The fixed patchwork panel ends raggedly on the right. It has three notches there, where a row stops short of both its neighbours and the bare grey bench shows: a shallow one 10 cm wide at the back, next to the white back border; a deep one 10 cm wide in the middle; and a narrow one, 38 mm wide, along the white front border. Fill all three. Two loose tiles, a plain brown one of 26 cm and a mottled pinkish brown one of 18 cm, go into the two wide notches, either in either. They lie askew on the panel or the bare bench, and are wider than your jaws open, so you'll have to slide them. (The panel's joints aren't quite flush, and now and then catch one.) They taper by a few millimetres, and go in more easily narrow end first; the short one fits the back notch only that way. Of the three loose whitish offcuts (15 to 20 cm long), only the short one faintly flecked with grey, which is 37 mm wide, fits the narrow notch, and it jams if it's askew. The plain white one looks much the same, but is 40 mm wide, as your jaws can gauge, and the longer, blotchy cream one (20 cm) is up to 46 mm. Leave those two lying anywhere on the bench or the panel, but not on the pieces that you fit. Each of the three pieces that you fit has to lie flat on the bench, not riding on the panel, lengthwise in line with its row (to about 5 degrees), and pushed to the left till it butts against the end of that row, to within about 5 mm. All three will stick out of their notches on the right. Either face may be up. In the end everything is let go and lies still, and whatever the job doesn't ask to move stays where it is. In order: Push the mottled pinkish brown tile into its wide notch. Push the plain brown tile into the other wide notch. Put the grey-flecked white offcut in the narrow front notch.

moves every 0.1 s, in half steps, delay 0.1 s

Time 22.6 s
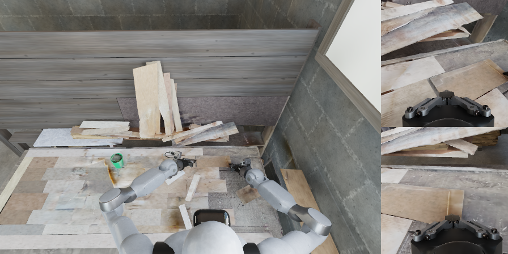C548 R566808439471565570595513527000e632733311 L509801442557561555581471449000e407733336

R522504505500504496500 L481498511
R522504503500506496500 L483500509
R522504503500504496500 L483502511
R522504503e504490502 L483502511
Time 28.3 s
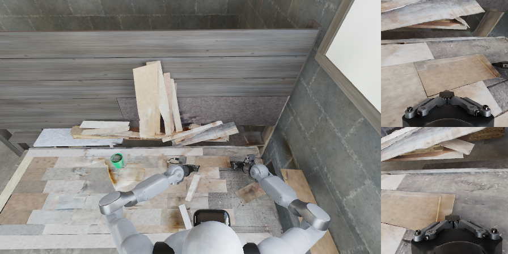C548 R568807443463566565593524528000e632729314 L516801428551566554586465462000e407736333

R558462470505494484500 L548494441488492497500
R571466461503492480500 L550496437488494495500
R546474475503496486500 L535496458492498495500
R546482473503496486500 L533498458492496497500
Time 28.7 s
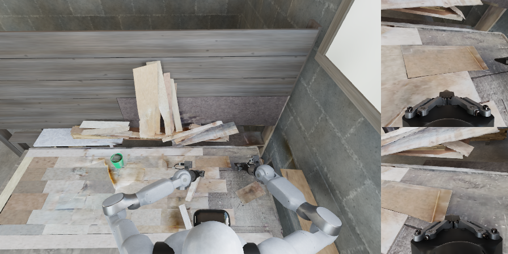C548 R575802436465568564593516534000e638723308 L524800418549570552587461469000e409740333

R557488462501492482500e526456468 L535498452490492499500
R573488455501492480500e529450458 L552496437488494495500
R552488473503494486500 L535498458492496495500
R548492471503494486500 L531498460492496497500
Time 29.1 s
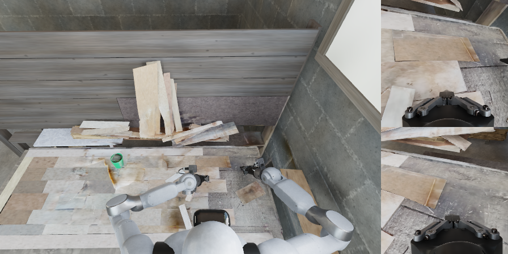C548 R584801427468572562592506540000e642717302 L530800409548572550588458477000e413743333

R557492462503492482500 L535498452488492499500
R569492455503492478500 L548496439488492497500
R550492473503494486500 L535496458492496495500
R548492471503494486500 L533500456492496497500
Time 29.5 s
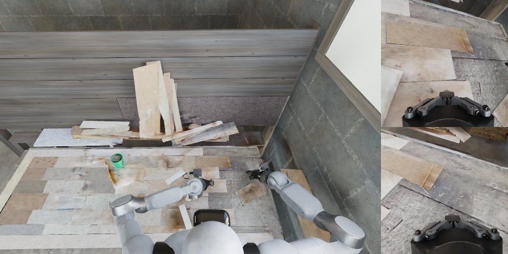C548 R592801418472575560589496546000e646712295 L536800400545575548589456485000e418747334

R559490464505492482500 L535500452490492497500
R569492455503492478500 L550496437486494495500e543538493
R548492471503496486500 L531500458490496497500e531530492
R546496469503494486500 L535498456490496497500
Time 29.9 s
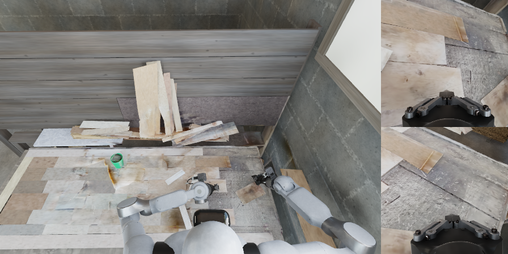C548 R600801410476577559584486552000e648707288 L542800391544578545589454492000e423751333

R557498462503490482500 L538498446488492497500
R567504452501492480500 L550496435488492495500
R559512460503494482500 L546504437488492497500
R548520467503494486500 L542508443488494497500
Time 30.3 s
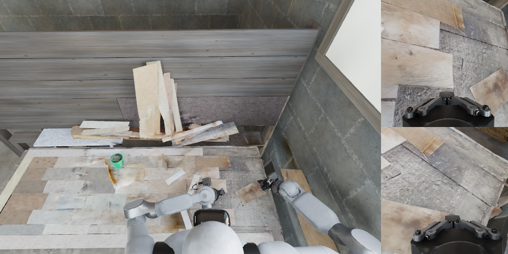C548 R608801402480579558579478557000e649703281 L548800382543580542588453501000e430755333

R542522475501496488500 L535508452490496497500
R535514486501498492500 L524506468494496500500e519492515
R526502498 L520510475494498500500e513486519
R524496504 L515512481
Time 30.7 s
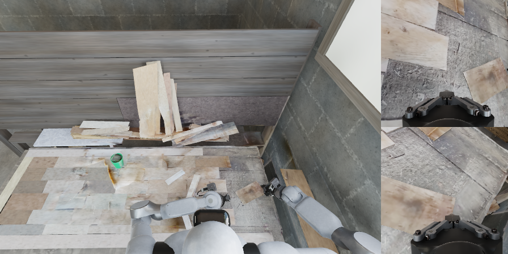C548 R613806396482580557574473561000e649701278 L555802372542582538587452508000e436758333

R520492505 L513514483496498500500
R520492505 L511512485
R520494505 L509510489e503482518
R518494507 L509510491498498500500e500476524
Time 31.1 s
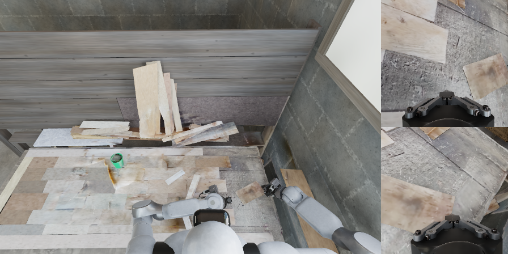C548 R613807396482580557574473561000e649701278 L557803370542583537587452510000e438758334

R514494507 L506508494
R510494505 L507510492
R506496504 L509508491498500500500
R504498502 L506506494e503482516
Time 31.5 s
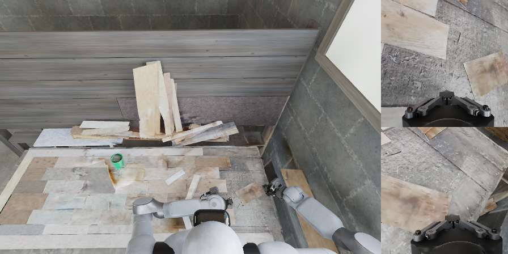C548 R615806396484580558575472560000e649700278 L558805368542583536587452512000e438755337

L504502496e499480518
L500500504
hold
hold
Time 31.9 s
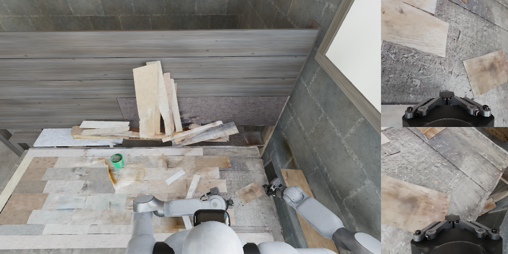C548 R615806396484580558575471560000e649700278 L559806367542584536587452512000e439753338

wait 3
R500504500
R500508498
R500512496
R498514494
R498512496
R498510498
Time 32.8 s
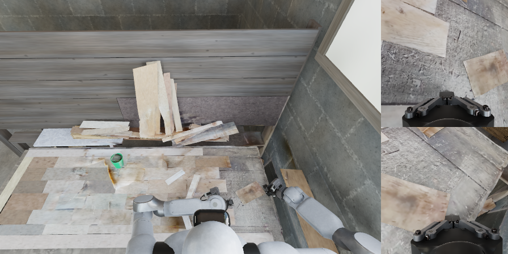C548 R616807396484580558575471560000e649700278 L559806367542584536587452512000e439753339

R498512498
R498512496
R489510491
R479506489
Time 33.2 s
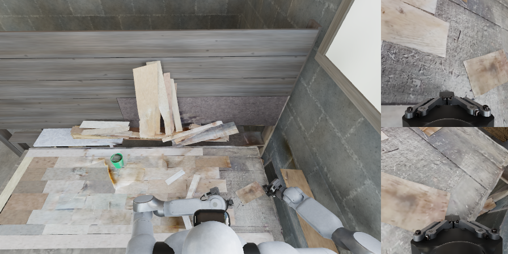C548 R616808396484579559575471560000e649701278 L559806367542584536587452512000e439753339

R463506481
R457506477
R456506473
R454506473
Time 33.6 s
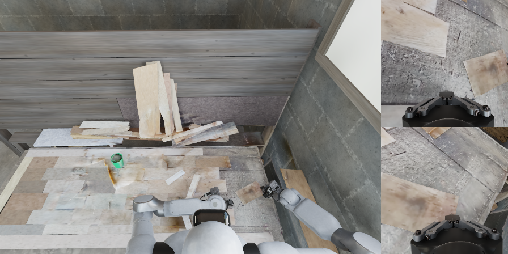C548 R611808394485579559575470560000e649701278 L559806367542584536587452512000e439753339

R454506473
R456506475
R469506482
R475506484
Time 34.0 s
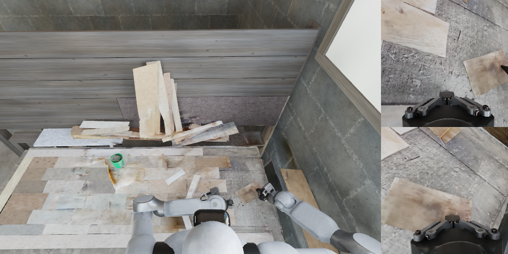C548 R603808391484579559575470560000e649700277 L559806367542584536587452512000e439753339

R477504484
R479506485
R491500491
R502494498
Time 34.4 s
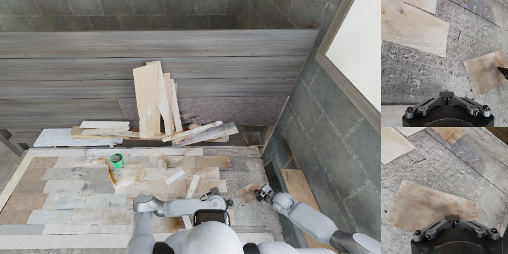C548 R600808389484579559575471560000e649700278 L559806367542584536587452512000e439753339

R502494498485498507500
R502496500473496514500
R505492508469496518500
R507494509467496518500
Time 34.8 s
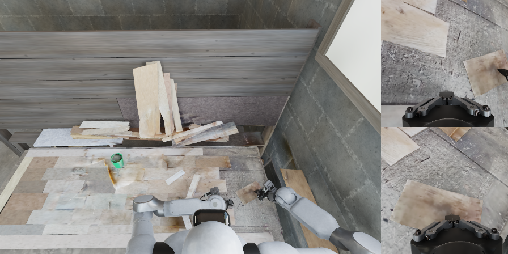C548 R600808387478584549574482564000e649701278 L559806367542584536587452512000e439753339

R509496511469496516500
R509496511469496516500
R509496509467496516500
R507496511467496518500
